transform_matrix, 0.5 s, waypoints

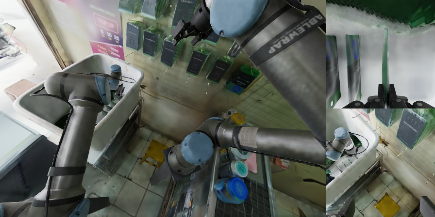R 370 -353 435, 48 3 -88, 2 -100 -2, 88. L 725 -99 -240, -1 0 -100, 69 -72 -1, 9. Camera -59 -40 663, 49 -36 -80, -37 -91 19
right matrix: 0.878 0.025 0.478 0.370 0.014 -1.000 0.026 -0.353 0.479 -0.016 -0.878 0.435; gripper: 0.088
left matrix: 0.723 0.691 -0.009 0.725 0.691 -0.723 0.004 -0.099 -0.004 -0.009 -1.000 -0.240; gripper: 0.009

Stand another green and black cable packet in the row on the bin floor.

left matrix: 0.723 0.691 -0.006 0.725 0.691 -0.723 0.004 -0.099 -0.001 -0.007 -1.000 -0.264; gripper: 0.000
